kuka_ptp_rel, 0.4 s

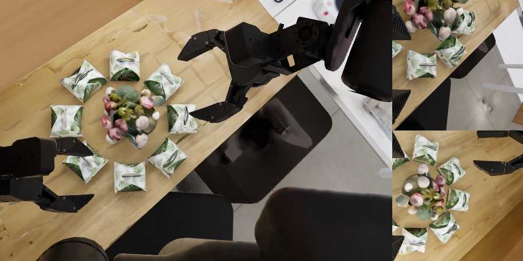R joints -88 -37 75 -123 -65 60 37, 321 82 224, -16 55 -82, 96 28 0, 100. L joints 68 36 60 -154 19 18 -80, 151 237 158, 9 -67 -74, -99 -13 0, 70. Camera 112 215 841, 20 -25 -95, 6 -96 27

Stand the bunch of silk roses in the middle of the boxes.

END
